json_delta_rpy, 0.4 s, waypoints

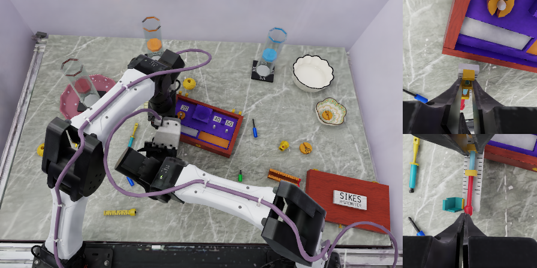R 271 91 83, 73 5 -68, -4 -99 -12, 0. L 362 81 78, 5 -10 -99, 1 -100 10, 13. Camera 11 12 851, 40 -4 -92, 1 -100 5

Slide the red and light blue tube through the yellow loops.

{"right": {"position": {"x": 11.0, "y": -1.9, "z": -5.6}, "rotation": {"roll": -1.0, "pitch": -0.6, "yaw": 0.0}}, "left": {"position": {"x": -8.8, "y": 0.3, "z": -1.5}, "rotation": {"roll": 0.6, "pitch": 1.6, "yaw": -0.5}, "grip": 0.00}}
